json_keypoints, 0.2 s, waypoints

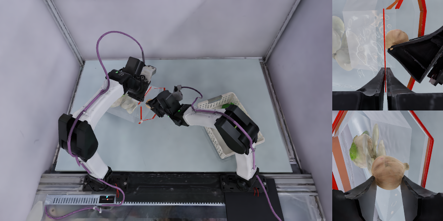R 355 110 106, 69 47 -55, -30 -50 -81, 34. L 352 144 173, 42 -24 -88, -49 -87 0, 1. Camera -171 9 958, 50 3 -86, 1 -100 -3
{"right": {"points": [272.5, 53.8, 171.9, 363.4, 124.0, 127.9, 347.2, 96.9, 84.2]}, "left": {"points": [301.4, 173.3, 278.2, 346.4, 135.2, 173.1, 356.8, 153.7, 173.0]}}

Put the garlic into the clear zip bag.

{"right": {"points": [267.6, 49.2, 158.1, 354.8, 112.9, 102.5, 342.9, 92.0, 72.9]}, "left": {"points": [298.2, 169.8, 271.3, 341.7, 129.3, 166.6, 351.6, 146.7, 165.8]}}
